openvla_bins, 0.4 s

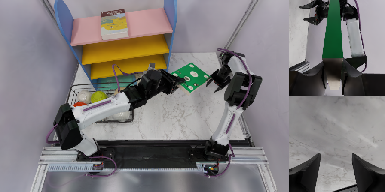R 445 -55 942, 5 50 86, 59 68 -43, 60. L 166 -67 660, 74 -42 53, 19 -61 -77, 21. Camera 859, -3 -50 -87

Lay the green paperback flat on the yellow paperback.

128 129 129 126 128 128 185 106 114 100 134 128 118 24
